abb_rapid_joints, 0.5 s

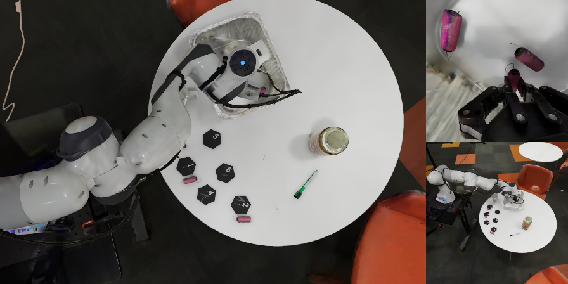R joints -4 83 38 -54 -35 139 -36, 767 272 19, 15 26 -95, -87 49 0, 19. Camera 564 -71 1207, 2 9 -100, 96 -28 0
MoveAbsJ [-3.9,83.2,37.7,-54.0,-35.0,139.5,-36.2], vmax, fine, tool0;
g_MoveTo 19.2;

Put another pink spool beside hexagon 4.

MoveAbsJ [-10.5,71.9,38.0,-70.0,-35.6,142.6,-31.5], vmax, fine, tool0;
g_MoveTo 0.4;
